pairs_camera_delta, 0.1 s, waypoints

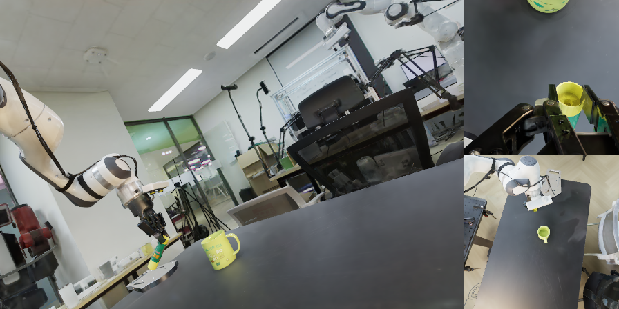R -234 289 807, 61 78 -11, -12 -5 -99, 29. Camera 242, -47 -88 6

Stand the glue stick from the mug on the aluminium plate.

position x=-10 y=+50 z=+9 rotation rx=+1.2 ry=-1.3 rz=+13.6 grip=-29
